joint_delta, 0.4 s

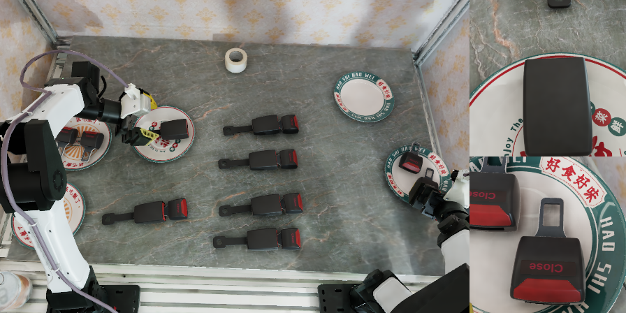R joints -52 69 25 -4 -20 -20, 233 -502 74, 66 -27 -70, -39 -92 -1, 75. L joints 8 126 90 -48 55 87, 435 200 77, 12 -81 -57, -99 -11 -4, 82. Camera 3 8 839, 40 -2 -92, -1 -100 2

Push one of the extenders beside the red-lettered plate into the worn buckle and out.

R546576482644565560499 L477515451613493439501
